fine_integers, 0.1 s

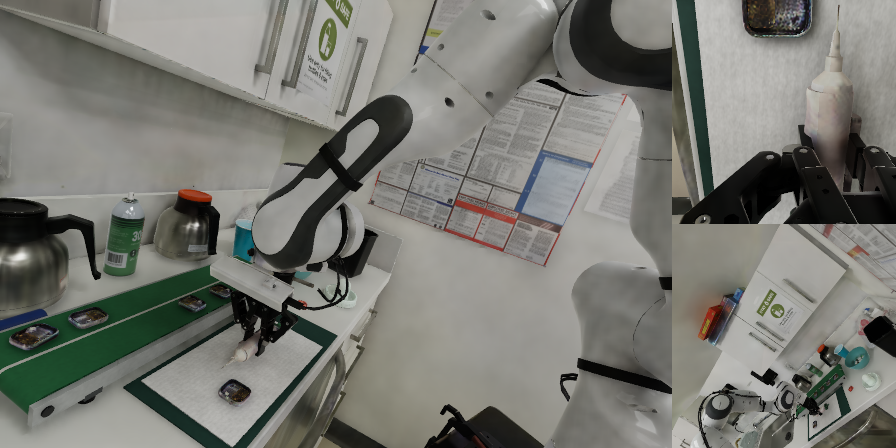R 473 206 35, -1 0 -100, 89 45 -1, 27. Camera 35 532 432, 69 -69 -23, -63 -72 29
47260,20595,3523,-16453,-26672,56,2697

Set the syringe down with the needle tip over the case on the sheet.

44099,19187,2996,-16416,-26670,39,3
